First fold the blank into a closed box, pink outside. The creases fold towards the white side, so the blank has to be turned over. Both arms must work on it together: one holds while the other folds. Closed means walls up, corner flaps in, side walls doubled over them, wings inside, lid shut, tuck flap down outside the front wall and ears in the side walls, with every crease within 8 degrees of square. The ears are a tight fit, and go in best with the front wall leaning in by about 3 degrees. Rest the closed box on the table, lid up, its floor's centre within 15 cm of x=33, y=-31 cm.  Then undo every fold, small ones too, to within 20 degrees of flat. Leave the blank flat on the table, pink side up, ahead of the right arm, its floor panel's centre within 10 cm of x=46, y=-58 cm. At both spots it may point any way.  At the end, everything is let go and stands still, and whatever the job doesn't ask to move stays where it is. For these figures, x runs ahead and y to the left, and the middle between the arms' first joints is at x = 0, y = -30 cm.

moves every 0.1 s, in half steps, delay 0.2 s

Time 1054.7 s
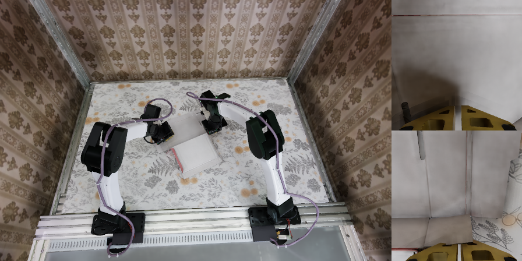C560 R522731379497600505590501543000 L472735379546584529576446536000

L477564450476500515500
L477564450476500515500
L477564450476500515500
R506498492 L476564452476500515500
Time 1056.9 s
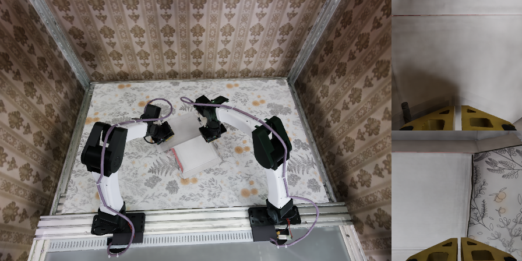C560 R519721362500600500590500545000 L472735379546584529576446536000

R484474488511502508500 L476564452476500515500
R488474493511502508500 L476564452476500515500
R490474497511504508500 L477564450476500515500
R490474497510504507500 L476564452476500515500
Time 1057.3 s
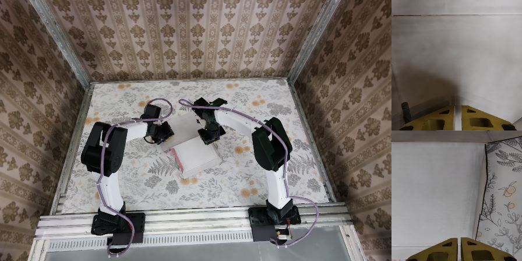C560 R518721361500600500589500545000 L472735379546584529576446536000

R491474496510502507500 L476564452476500515500
R490474497510502507500 L476564452476500515500
R491478498510502507500 L477564450476500515500
R493486500508502503500 L479564452476500515500
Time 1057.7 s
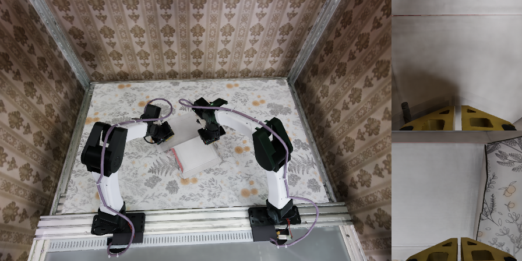C560 R518720360498600502590501544000 L472735379546584529576446536000

R497496500 L476564452476500515500
R502504501 L476564452476500515500
R503506502 L476564452476500515500
R504506501 L477564450476500515500
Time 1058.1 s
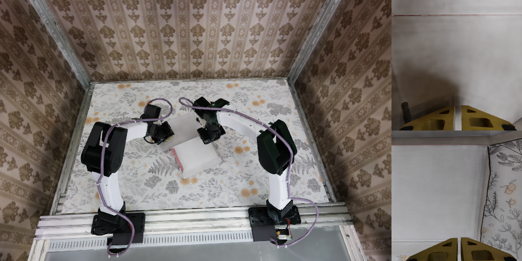C560 R517718360496600505590502543000 L472735379546584529576446536000

R504504501 L477564450476500515500
R504504501 L476564452476500515500
R502504501 L476564452476500515500
L476564452476500515500
L477564450476500515500
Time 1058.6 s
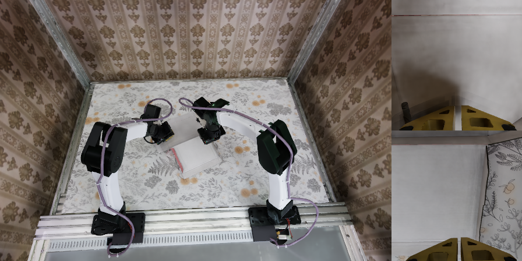C560 R517718360497600505590501543000 L472735379546584529576446536000

L477564450476500515500
L477564450476500515500
L476564452476500515500
L476564452476500515500
L477564450476500515500
R500520500 L477564450476500515500
R500534500 L476564452476500515500
R501544498 L476564452476500515500
R501536498 L476564452476500515500
R499534502 L476564452476500515500
R499532502 L477564450476500515500
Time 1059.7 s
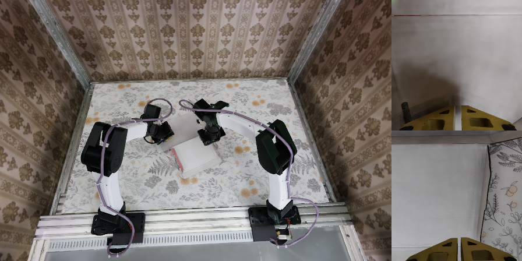C560 R517721360497600505590500543000 L472735379546584529576446536000

R500534500 L479564452476500515500
R502534497 L476564452476500515500
R501534498 L476564452476500515500
R501532498 L476564452476500515500
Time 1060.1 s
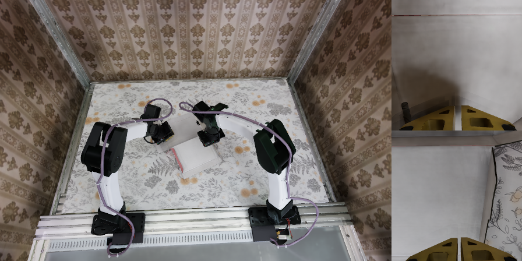C560 R517724360497600506590501543000 L472735379546584529576446536000

R501530498 L476564452476500515500
R502524497 L477564450476500515500
R502518497 L477564450476500515500
R504516495 L476564452476500515500
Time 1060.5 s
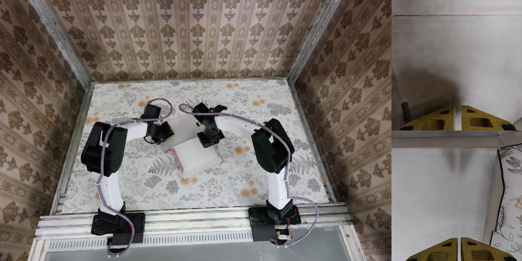C560 R517727360496600506590501543000 L472735379546584529576446536000

R504514495 L476564452476500515500
R504514495 L476564452476500515500
R504512495 L477564450476500515500
R502508497 L477564450476500515500
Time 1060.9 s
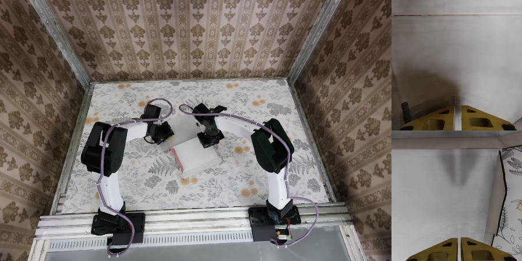C560 R517728360497600506590501543000 L472735379546584529576446536000

R502504497 L476564452476500515500
L476564452476500515500
L476564452476500515500
L477564450476500515500
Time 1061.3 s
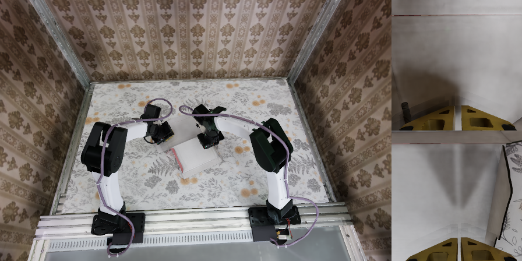C560 R517729360497600505590500543000 L472735379546584529576446536000

L476564452476500515500
R511500506 L476564452476500515500
R520500510 L476564452476500515500
R529498515 L477564450476500515500
R534496521 L477564450476500515500
R538494523 L476564452476500515500
R538490523 L477564450476500515500
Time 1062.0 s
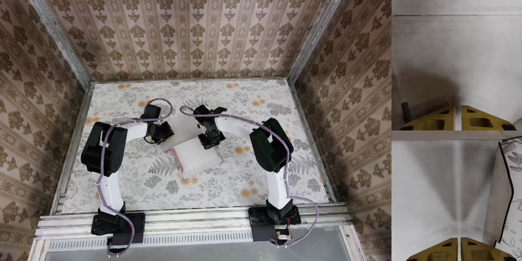C560 R520730361498600504591500542000 L472735379546584529576446536000

R532488521502494504500 L476564452476500515500
R526484519502494504500 L477564450476500515500
R524484518504494505500 L477564450476500515500
R513482512504494505500 L477564450476500515500
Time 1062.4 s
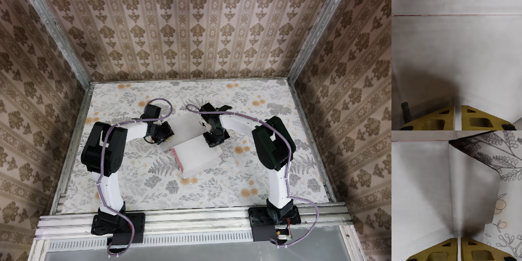C560 R525731363499600503591500542000 L472735379546584529576446536000

R507482508504494505500 L476564452476500515500
R501478506504496505500 L476564452476500515500
R500484507504496505500 L476564452476500515500
R500490507504496505500 L476564452476500515500
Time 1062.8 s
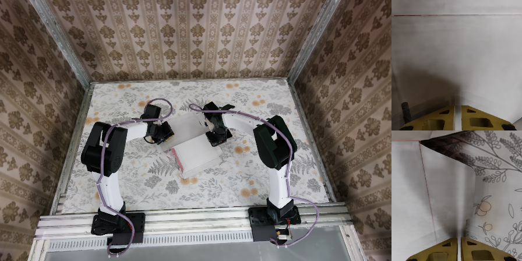C560 R527732364499600503590500543000 L472735379546584529576446536000

R500490507504496505500 L477564450476500515500
R501496506504498505500 L479564452476500515500
R501500506504498505500 L477564450476500515500
R502498504 L476564452476500515500
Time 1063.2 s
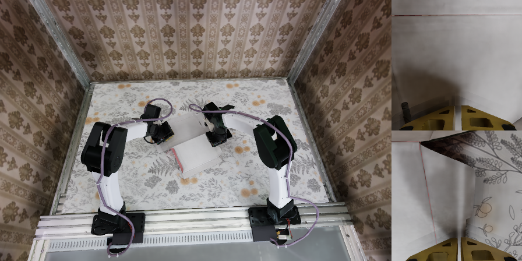C560 R527732364499600503590500543000 L472735379546584529576446536000

R503498502 L476564452476500515500
R503498502 L476564452476500515500
R503498502 L477564450476500515500
R503498502 L477564450476500515500
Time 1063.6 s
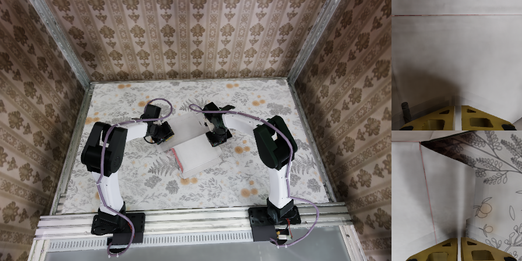C560 R527732364498600504590500543000 L472735379546584529576446536000

R503498502 L476564452476500515500
R503498502 L476564452476500515500
R503498502 L476564452476500515500
R503498502 L478564453476500515500
R503498502 L477564450476500515500
R503498502 L477564450476500515500
R501458498 L476564452476500515500
R499418492 L476564452476500515500
R497420478 L477564450476500515500
R493422462504498505500 L476564452476500515500
R493438450504498505500 L476564452476500515500
R495458436 L476564452476500515500
R501472436 L477564450476500515500
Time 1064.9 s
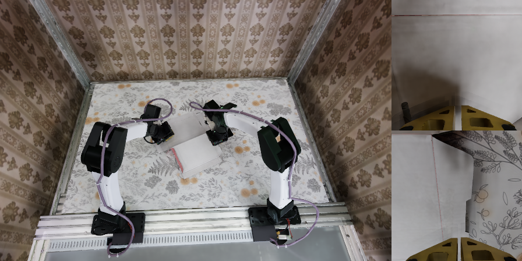C560 R526725361497600506590500544000 L472735379546584529576446536000

R502474444 L477564450476500515500
R503470457 L477564450476500515500
R498468466504504505500 L476564452476500515500
R498470473504504505500 L476564452476500515500
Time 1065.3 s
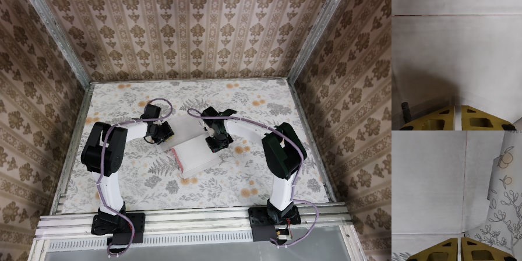C560 R526725352499600503589500545000 L472735379546584529576446536000

R497472478504504505500 L477564450476500515500
R497472480504502505500 L477564450476500515500
R497472480504502505500 L476564452476500515500
R497472480505502506500 L476564452476500515500
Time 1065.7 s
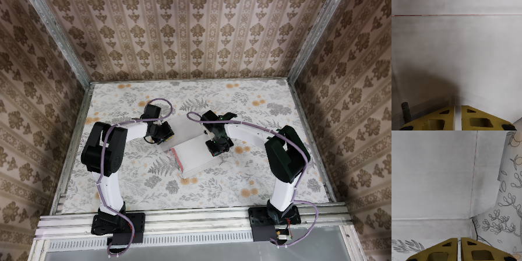C560 R526725349499600503590500544000 L472735379546584529576446536000

R496472485505502506500 L477564450476500515500
R496472492505502506500 L477564450476500515500
R494472501505502506500 L476564452476500515500
R494474501505502506500 L476564452476500515500
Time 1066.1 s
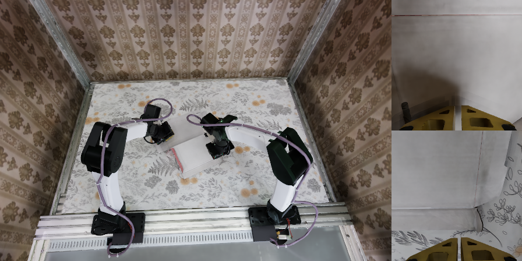C560 R526725346499600502590500544000 L472735379546584529576446536000

R494474501505502506500 L476564452476500515500
R494474501505502506500 L477564450476500515500
R494476501505500506500 L477564450476500515500
R496484499 L476564452476500515500
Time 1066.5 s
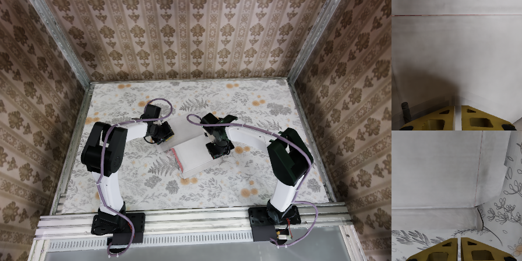C560 R526723346498600504590500543000 L472735379546584529576446536000

R498494499 L476564452476500515500
L478564453476500515500
L477564450476500515500
L476564452476500515500
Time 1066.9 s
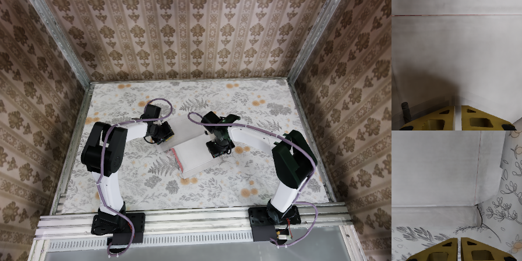C560 R526721346496600506590501543000 L472735379546584529576446536000

L476564452476500515500
L476564452476500515500
L476564452476500515500
R500518497 L476564452476500515500
R500532497 L477564450476500515500
R498540499 L477564450476500515500
R495532504 L476564452476500515500
R492532507 L476564452476500515500
R491534506 L476564452476500515500
R493538502 L476564452476500515500
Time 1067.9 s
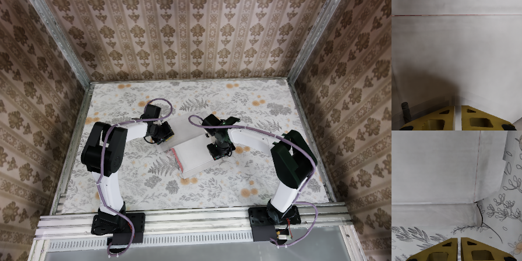C560 R527724345497600505590501543000 L472735379546584529576446536000

R493538502 L477564450476500515500
R494540505 L479564452476500515500
R494538505 L476564452476500515500
R495536504 L476564452476500515500
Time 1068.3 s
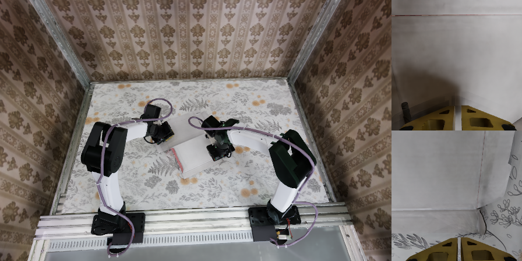C560 R526727345496600506590501544000 L472735379546584529576446536000

R496528502 L476564452476500515500
R496524502 L476564452476500515500
R496522502 L477564450476500515500
R496522502 L479564452476500515500
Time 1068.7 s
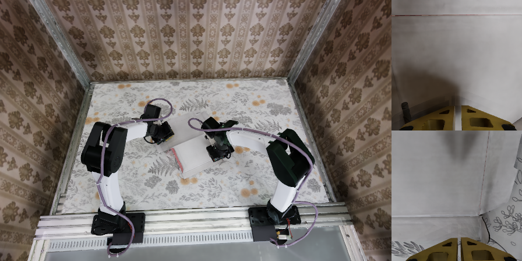C560 R526729345496600506590501544000 L472735379546584529576446536000

R497522500 L476564452476500515500
R497522500 L476564452476500515500
R498518499 L477564450476500515500
R500510500 L477564450476500515500
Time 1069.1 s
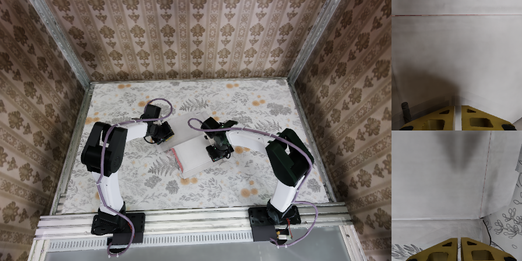C560 R526730346496600505590501544000 L472735379546584529576446536000

L477564450476500515500
L476564452476500515500
L477564450476500515500
R509500504 L477564450476500515500
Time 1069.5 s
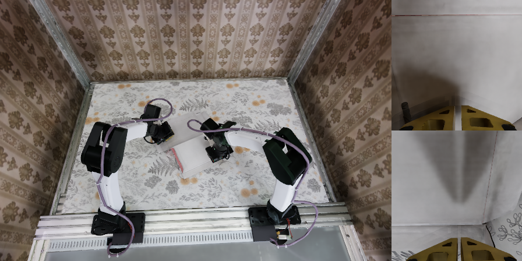C560 R526731346497600505590501544000 L472735379546584529576446536000

R518500509 L476564452476500515500
R526500512 L476564452476500515500
R532500514 L476564452476500515500
R534496518 L477564450476500515500
R533494520 L477564450476500515500
R530490520 L477564450476500515500
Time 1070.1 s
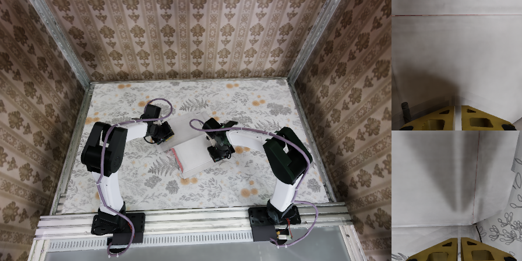C560 R529733347498600504591500542000 L472735379546584529576446536000

R528490519502494501500 L476564452476500515500
R520488513502494501500 L476564452476500515500
R513486510503494502500 L476564452476500515500
R508486506503494502500 L477564450476500515500
